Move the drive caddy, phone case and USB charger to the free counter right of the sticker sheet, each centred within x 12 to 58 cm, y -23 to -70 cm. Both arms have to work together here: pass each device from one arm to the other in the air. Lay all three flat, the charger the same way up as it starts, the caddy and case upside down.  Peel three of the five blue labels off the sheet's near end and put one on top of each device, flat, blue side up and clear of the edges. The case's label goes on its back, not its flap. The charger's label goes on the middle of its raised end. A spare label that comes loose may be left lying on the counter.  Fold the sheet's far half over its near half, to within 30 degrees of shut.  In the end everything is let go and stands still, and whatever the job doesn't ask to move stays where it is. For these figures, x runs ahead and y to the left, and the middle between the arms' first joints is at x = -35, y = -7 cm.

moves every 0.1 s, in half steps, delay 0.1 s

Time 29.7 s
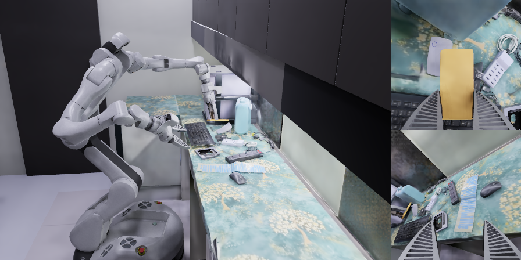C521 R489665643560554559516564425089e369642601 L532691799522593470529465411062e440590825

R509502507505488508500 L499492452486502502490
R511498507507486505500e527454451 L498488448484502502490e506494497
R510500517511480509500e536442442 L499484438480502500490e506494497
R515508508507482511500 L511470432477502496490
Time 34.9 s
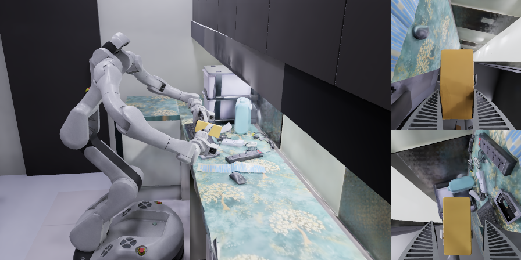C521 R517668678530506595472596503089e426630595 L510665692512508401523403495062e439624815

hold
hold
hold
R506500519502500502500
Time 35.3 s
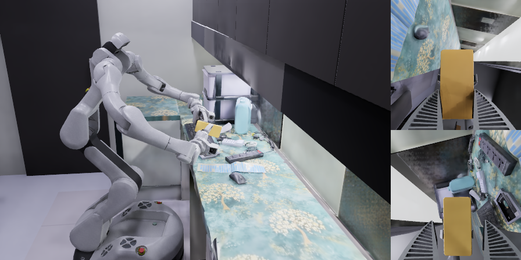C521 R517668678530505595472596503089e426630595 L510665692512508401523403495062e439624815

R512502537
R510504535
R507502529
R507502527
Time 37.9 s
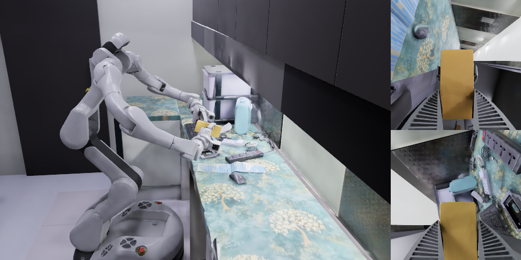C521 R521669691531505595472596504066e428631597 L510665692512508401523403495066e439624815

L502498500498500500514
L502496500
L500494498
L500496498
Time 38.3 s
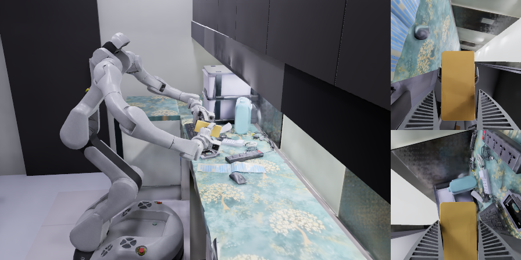C521 R521668691530505595472596504066e428631597 L510666692513508401524403495079e439624815

hold
R496502484498498498490 L499498526502500498500
R493504469496496496490 L500500554506500497500
R486512461489490491490 L509516565515502492496
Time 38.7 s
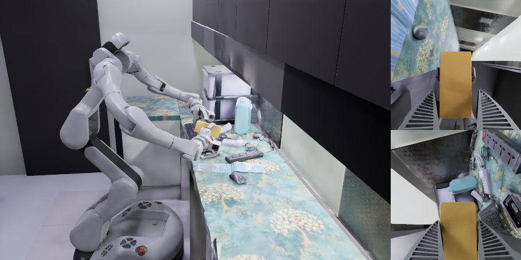C521 R519670687528507596474596501066e430630597 L510665698512510401521403492078e439622816

R482512462484484486490 L519524562523504489500
R480512466482482484490 L531522561527504485500
R482510466480480482490 L537524560528504483500
R478512466478478480490 L541526558530504483500
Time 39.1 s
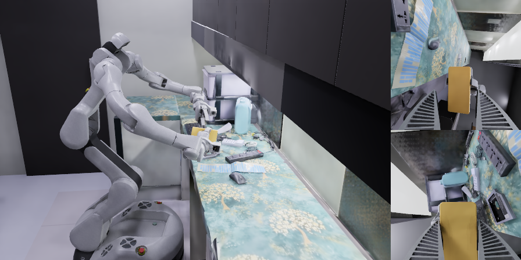C521 R514674679517517597486598485066e434627597 L515672709511527404511404474075e441615818

R478514468478478480490 L542528556532504480500e521452510
R474518469478476478490 L544526556534504480500e519450508
R476516466475476477490e512458479 L551520559534504478500
R478514466475478477490e505456475 L548524557534504478500
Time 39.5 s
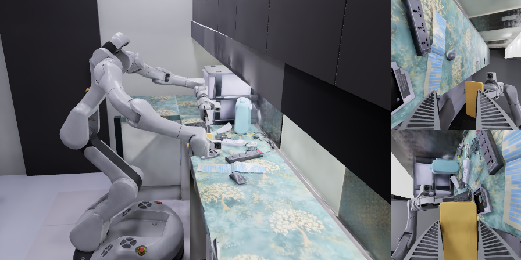C521 R507680672503532595503595468066e436621595 L523679721513548413497413452075e444608819

R484510462475478475490 L542526556532504480500
R478516464475476477490 L542524554532504480500
R476518464475476477490 L542526554532506480500e514466502
R480518464477476476490 L544526554532506480500e514466502
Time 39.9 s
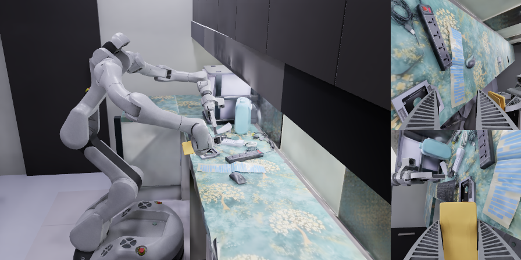C521 R503683666495546589522587456066e436615591 L529686730515563424486425435075e446604820

R482520464478476478490 L554514556532504478500
R492520463476476479490 L548520555534504480500
R498518462475476477490 L544526556534504480500
R508516463475476477490 L544524554532504480500
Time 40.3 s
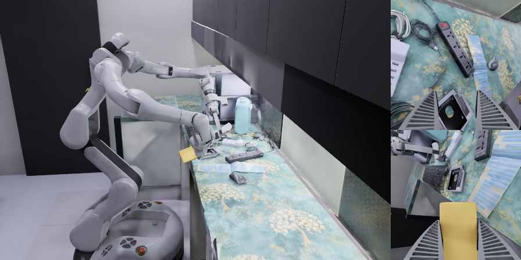C521 R500689657489564576545572447066e436611589 L539693743524578442473448419075e448600820

R514518460475476477490 L542526554532504480500
R524518461477476476490 L542526554532504480500
R530520461478476478490 L542526552532506480500
R534518462476476479490 L544526552532506480500
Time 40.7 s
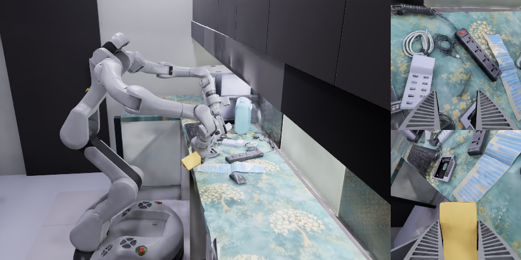C521 R504694648488578562564554445066e438607589 L548699755533586461464473411075e449600819

R536516464475476477490 L544526550532504480500
R534518462477474476490 L541526548532504480500
R534520460478474478490 L541526548530506481500
R534518462476476479490 L523516526517504488500
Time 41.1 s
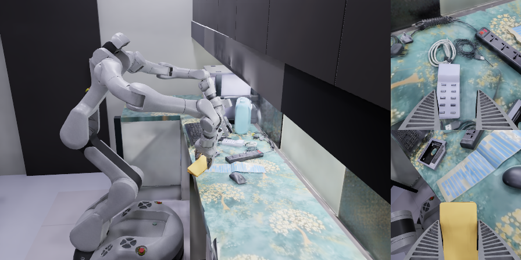C521 R511699639491588546579534450066e440605589 L556704765544587478459498409075e450601818

R534518464475476477490e506476497 L506504503
R534520462475476477490e504478496
R542512459477476476490
R533518466480478480490
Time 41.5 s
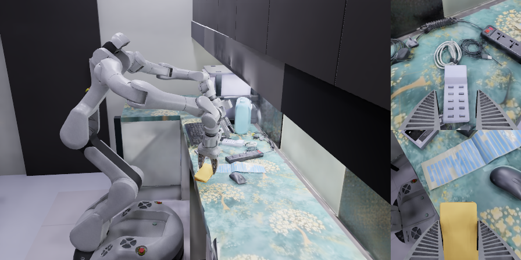C521 R516703633498595531590516458066e440603589 L556705765544587479459499409075e450601818

R525524469482482484490
R519530476487486487490
R518532480489488489490
R507524491493492495490
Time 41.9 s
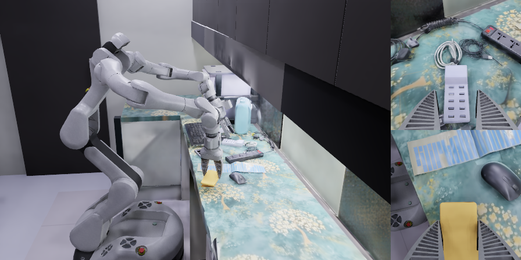C521 R521708627505598521594503467066e440603589 L556705766545587479459499409075e450602818

R500526498496496498490
R502530496
R499530492498496498490
R501522494
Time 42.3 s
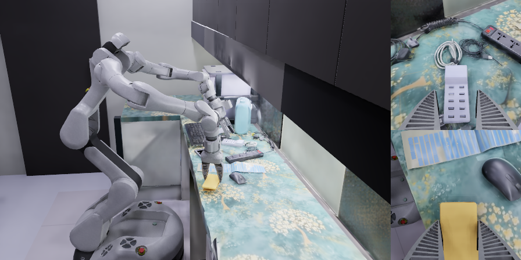C521 R522712627505598520595501469066e440605589 L556705766545587479459499409075e450602818

R499518494
R499518494
R500518496
R500518496
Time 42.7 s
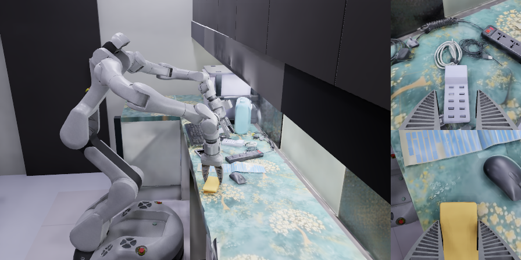C521 R522715627506598520595501469066e440606590 L556705766545587479459499409075e450602818

R500516496
R498516496
R500514496
R499510494
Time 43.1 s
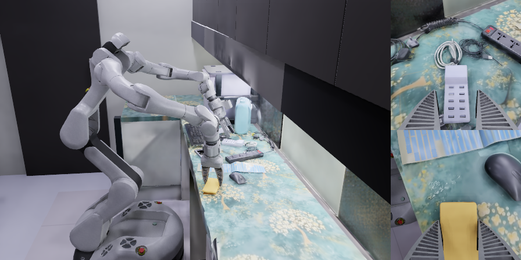C521 R522717627506598520595501469066e440607590 L556705766545587479459499409075e450602818

R499506494
R500504496
R500506496
R499506494
R500502496
hold
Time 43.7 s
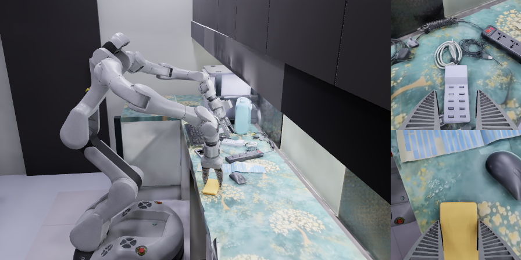C521 R522717627505598520595501469066e440607590 L556705766545587479459499409075e450602818

hold
hold
R500500500498500500525 L504524498
R500500500498500500525 L506548497
R500498500500500500519 L505554493
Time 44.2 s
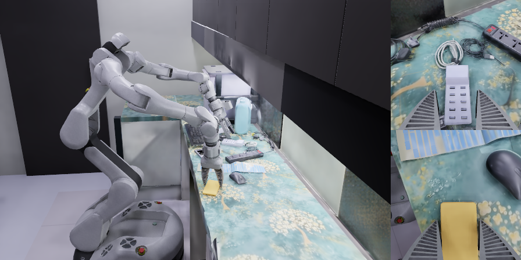C521 R521718627505598519595501470087e440607590 L557711766545587480459500409075e451604817

R502498500 L507548491
R502480500 L507536491
R502466500 L503526494
R502464496 L504518496
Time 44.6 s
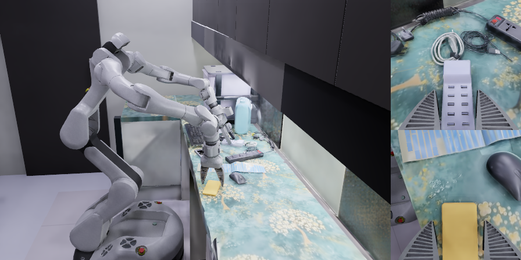C521 R521715627505598520595501470089e440606590 L559717765545587479459500409075e452607815

R502476496 L502512496
R504480496 L502504496
R502480498
R502480498
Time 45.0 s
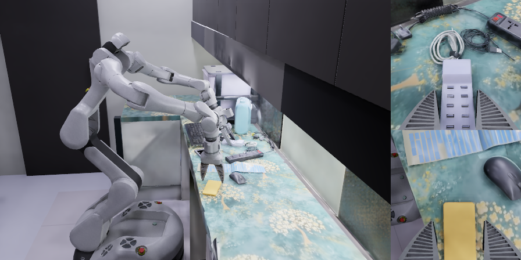C521 R521711627505598520595501470089e439604589 L559718765545587479459499409075e453607814

R502482498
R504484498
R504484498
R504484498
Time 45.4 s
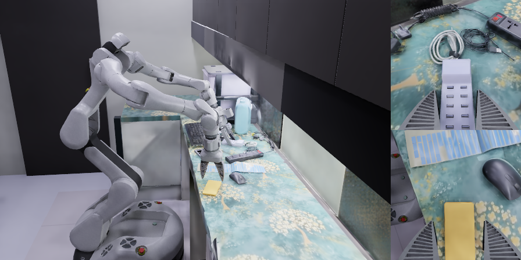C521 R521708626505598520595501470089e439603588 L559718765545587479459499409075e453607814

R504484498
R504488498
R504492498 L498500500500498500469
R502494500 L498500500500498500469
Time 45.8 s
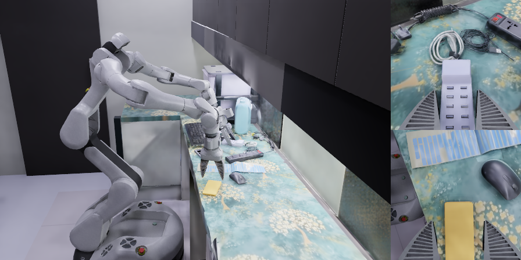C521 R521707626505598519595501470089e439602588 L559718765545587479459499409059e453607814

R502494500 L498502498500500502485
R504496500 L498502498500500502486
L498500498500500500486
hold
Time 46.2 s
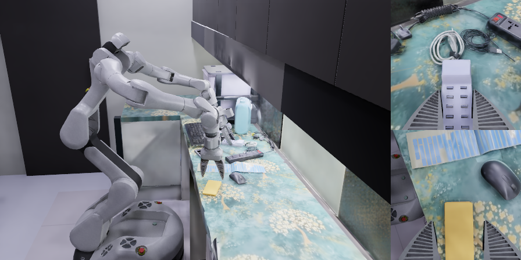C521 R521707626505598519595501470089e439602588 L559718764545587479459499409059e453608814

hold
hold
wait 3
R492476539505496491495 L498476496500502500490
R484452576510490481495 L495452492500504500490
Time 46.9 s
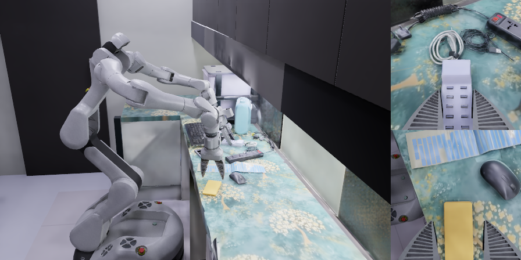C521 R522705629508598520596498471088e437602587 L558717764544587479459499409059e452607815

R477450581512490483500 L492448481502510496490
R477460565511492487500 L489458471503516494490
R482464560511492487500 L482466466504518496490
R483462562511492487500 L480470464504520496490
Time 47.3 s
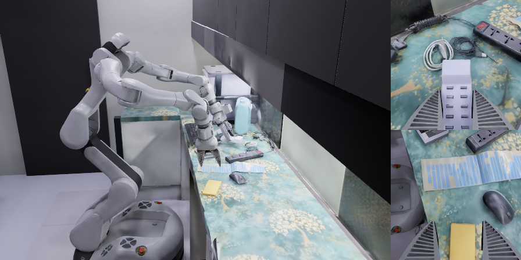C521 R519694645519594529597487478084e430600582 L554708758544586476449501414059e451603817

R481462564511492487500 L482468462503520494490
R479464565511492487500 L482468462503520494490
R477466563511492487500e473510491 L479470458503522494490
R477466563511492487500e475512493 L477470454505524493490
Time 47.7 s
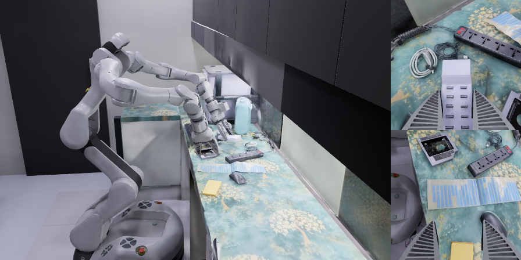C521 R518685656528589536596478482084e426599580 L550703750543585471439505421059e450601819

R466480560509492491500 L477470452505524493490
R473474561509492489500 L476470450503526492490
R475470565509492489500 L476472450503526492490
R475470567511490489500 L476472450503524492490e498502500
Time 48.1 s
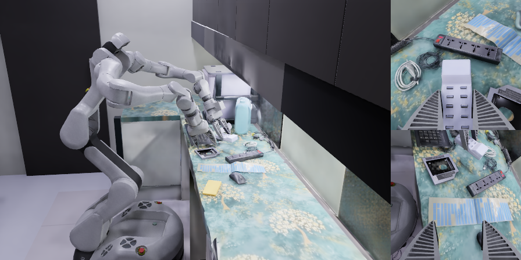C521 R514679668534584542594469486084e422600579 L544699741542585466426510433059e449599819

R480484540507494493500 L476470444503526492490e500504500
R484498518 L463482436505530493490
R489504507 L470484447504524496490
R490504505 L476478448503524494490
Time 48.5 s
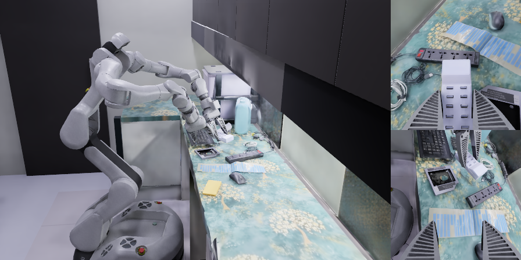C521 R513676672536582545593466487084e421600579 L538694729539584461415516450059e450599819

R490504505 L474480443505528491490
R491504507 L478480448501524492490
R492502505 L480480444501524492490
R496502502 L473484439503530492490
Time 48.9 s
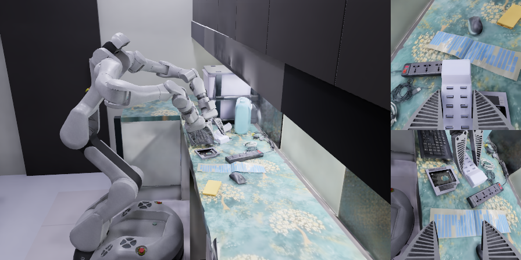C521 R512677673535582546593467487084e421600579 L532693719535583457408521466059e452598818

L478484446501524492490
L482482446501524492490
L471488439505530491490
L480484444503524492490e515512486
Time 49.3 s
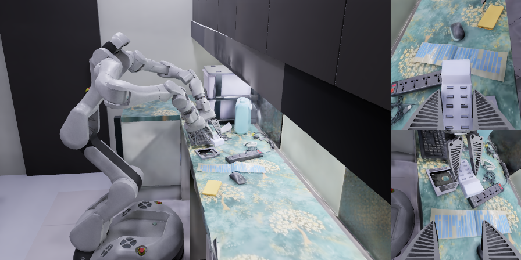C521 R512677673535582546593467487084e421600579 L527692711531583454405525482059e454599816

L482482446501522492490e515514486
L472494447501524494490
L470494447501524494490
L490488467501514494490
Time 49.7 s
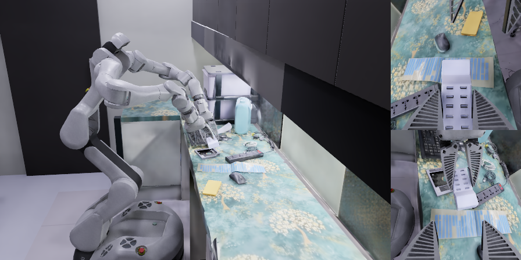C521 R512677673535582546593467487084e421600579 L522691701527583450405530498059e457600813

L491488471502512496490
L491492471502514496490
L491490471500512496490
L493490477500510496490
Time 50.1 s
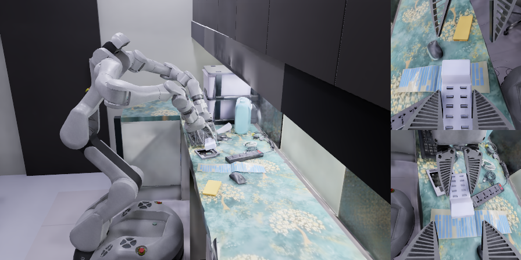C521 R512677673535582546593467487084e421600579 L520690697525583449405531505059e459601812

L494492481502508496490
L496492482500508496490
L496494484500506498490
L498494486502506498490
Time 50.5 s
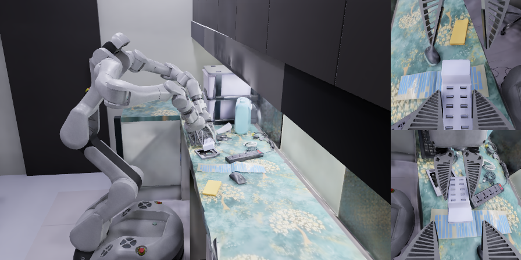C521 R512677673535582546593467487084e421600579 L518690694523582448406532509059e460601810

L501494488502506498490
L501494490500506498490
L501494492
L502496496
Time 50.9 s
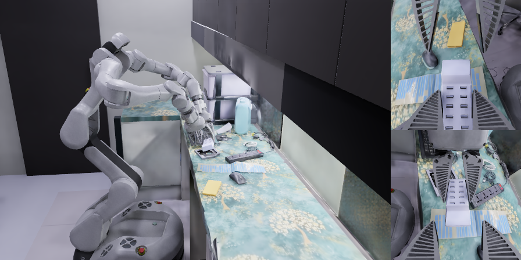C521 R512677673535582546593467487084e421600579 L517690692522583448406532512059e461601810

L504496498
L504496498
L504496498
L504496498
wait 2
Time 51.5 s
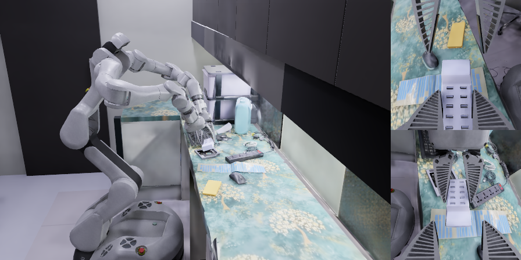C521 R512677673535582546593467487084e422601579 L518689692522582448406533513059e461601810

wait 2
R507518513
R515532523498500502500
R508530521
R508526515
R507526511
